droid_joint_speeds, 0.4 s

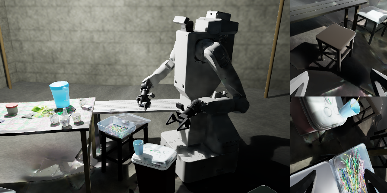R joints 15 -54 23 120 23 3 34, 384 -137 562, 37 69 -62, 76 15 63, 69. L joints -33 8 25 -132 21 35 -3, 395 452 678, 88 27 -38, 30 -96 0, 89. Camera 979 1657 1347, -30 -89 -34, -95 32 0

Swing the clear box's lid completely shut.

[0.40, -0.28, -0.22, 0.10, 0.13, 0.02, -0.37, 0.22, 0.00, 0.00, 0.00, 0.00, 0.00, 0.00, 0.00, 0.01]
